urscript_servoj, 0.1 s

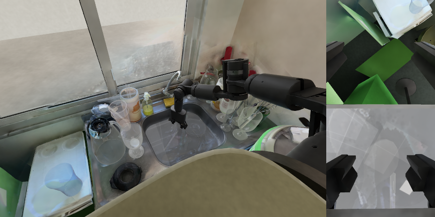R joints -29 71 5 -30 69 60 83, 596 -456 -103, 10 -15 -98, -91 -42 -4, 49. L joints -166 -55 127 -119 -82 131 -28, 458 426 409, 28 -1 -96, -64 -75 -18, 78. Torso joints 283. Base. Head -32 46. Camera 107 -31 730, 59 -37 -72, -53 -85 1
servoj([-0.5031, 1.2339, 0.0866, -0.5265, 1.2054, 1.0551, 1.4422]) # right
rq_move(93) # right
servoj([-2.8936, -0.9621, 2.2153, -2.0844, -1.4315, 2.2782, -0.4945]) # left
rq_move(0) # left
set_torso([0.283])
set_base([0.000, 0.000, 0.0000])
set_head([-0.5510, 0.7992])

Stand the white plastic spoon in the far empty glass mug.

servoj([-0.5010, 1.2309, 0.0841, -0.5335, 1.2070, 1.0545, 1.4481]) # right
rq_move(156) # right
set_base([0.000, 0.000, -0.0031])
